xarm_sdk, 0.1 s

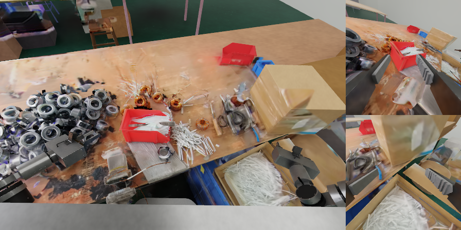R 425 -564 123, 78 -40 -48, -45 -89 0, 78. L 429 306 199, 75 -59 -28, -51 -80 30, 42. Base. Camera 80 -2 809, 60 -3 -80, 1 -100 4
right.set_servo_cartesian([424.8, -564.3, 122.8, 179.6, -61.6, -26.5])
right.set_gripper_position(850)
left.set_servo_cartesian([429.5, 306.4, 199.0, 133.0, -65.4, 11.6])
left.set_gripper_position(463)
base.move(0.0, 0.0, 0.0)

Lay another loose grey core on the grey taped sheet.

right.set_servo_cartesian([424.8, -564.4, 122.9, 179.7, -61.6, -26.5])
left.set_servo_cartesian([401.8, 365.7, 163.5, 143.7, -62.0, 10.4])
left.set_gripper_position(451)
base.move(-0.1, 0.0, 0.0)
